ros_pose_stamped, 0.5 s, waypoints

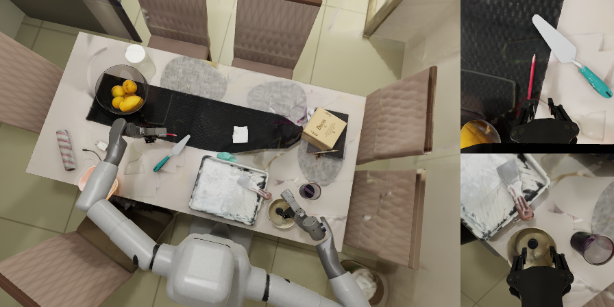R 279 -282 152, 21 26 -94, 75 -66 -1, 51. L 476 469 87, 17 -16 -97, -95 -28 -12, 30. Camera 277 -4 1354, 16 4 -99, 24 -97 0
right_pose: {position: {x: 0.2788, y: -0.2817, z: 0.1517}, orientation: {x: -0.898, y: -0.405, z: -0.153, w: 0.076}}
right_gripper: {position: 0.0508}
left_pose: {position: {x: 0.4764, y: 0.4686, z: 0.0865}, orientation: {x: 0.792, y: -0.600, z: 0.116, w: 0.014}}
left_gripper: {position: 0.0301}

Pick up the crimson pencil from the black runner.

right_pose: {position: {x: 0.2837, y: -0.2831, z: 0.1576}, orientation: {x: -0.898, y: -0.404, z: -0.157, w: 0.073}}
right_gripper: {position: 0.0516}
left_pose: {position: {x: 0.5075, y: 0.4743, z: 0.0626}, orientation: {x: 0.753, y: -0.656, z: 0.049, w: -0.008}}
left_gripper: {position: 0.0299}
